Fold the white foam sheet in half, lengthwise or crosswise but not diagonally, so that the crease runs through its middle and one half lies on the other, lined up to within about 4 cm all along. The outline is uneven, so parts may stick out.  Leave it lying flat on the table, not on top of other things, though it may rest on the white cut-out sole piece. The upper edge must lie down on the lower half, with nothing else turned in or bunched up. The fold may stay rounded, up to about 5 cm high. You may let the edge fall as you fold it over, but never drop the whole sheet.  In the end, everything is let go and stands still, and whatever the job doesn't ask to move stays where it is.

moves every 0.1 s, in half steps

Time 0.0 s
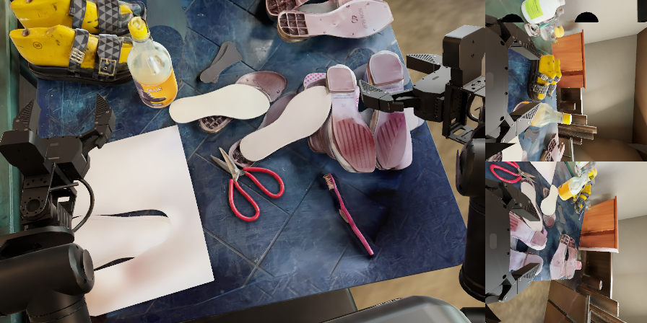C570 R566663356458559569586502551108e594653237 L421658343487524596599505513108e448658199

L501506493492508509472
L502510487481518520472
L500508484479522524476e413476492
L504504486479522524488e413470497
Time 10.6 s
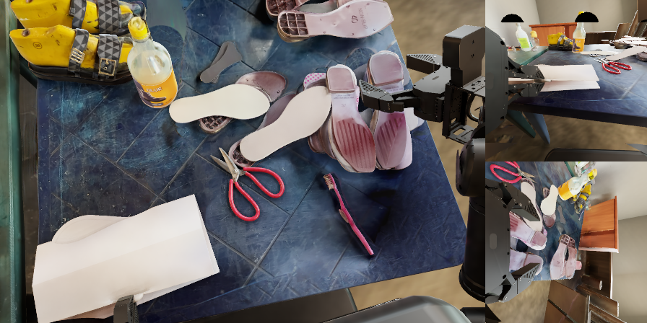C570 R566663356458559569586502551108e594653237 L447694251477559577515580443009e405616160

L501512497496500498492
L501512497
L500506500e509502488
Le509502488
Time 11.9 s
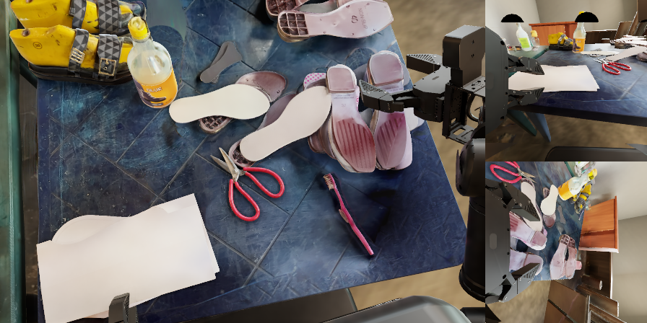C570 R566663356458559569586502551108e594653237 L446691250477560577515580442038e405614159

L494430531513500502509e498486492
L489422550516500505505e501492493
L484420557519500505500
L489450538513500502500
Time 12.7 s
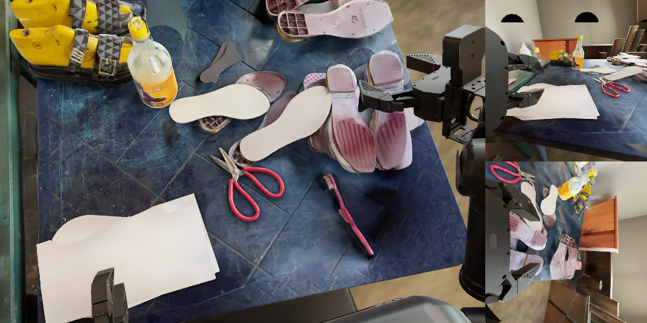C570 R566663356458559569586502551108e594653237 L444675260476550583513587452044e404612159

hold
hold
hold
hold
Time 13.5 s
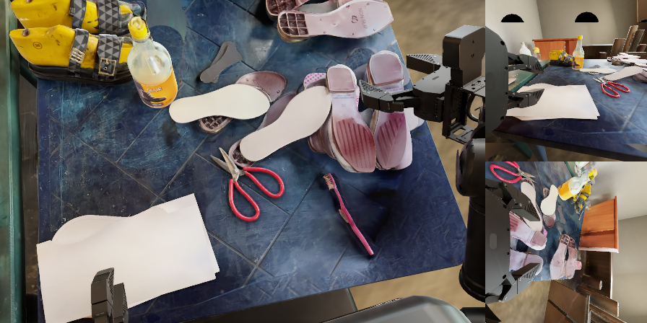C570 R566663356458559569586502551108e594653237 L444675260476550583513587452044e404612159

hold
hold
hold
hold
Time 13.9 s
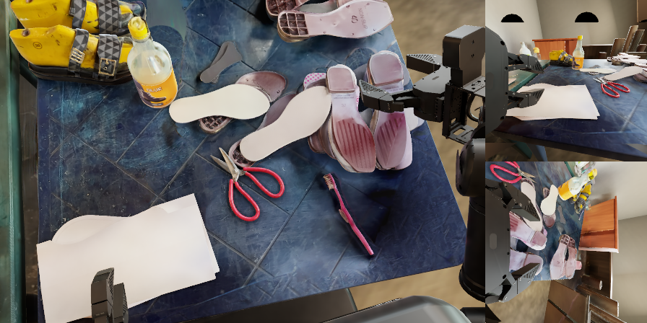C570 R566663356458559569586502551108e594653237 L444675260476550583513587452044e404612159

done
